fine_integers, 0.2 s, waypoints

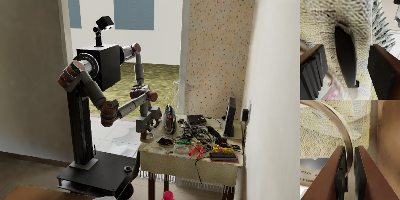R 391 -275 81, -1 -1 -100, -2 -100 1, 7. L 355 50 24, 21 31 -93, -98 10 -19, 39. Camera 933 -1683 876, -32 88 -34, 94 34 0
39074,-27452,8106,31333,-366,-104,720,35488,4984,2386,-18880,20197,1116,3931

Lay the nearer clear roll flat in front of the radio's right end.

39070,-27459,8106,31330,-372,-105,0,35490,4987,2385,-18893,20197,1121,3805
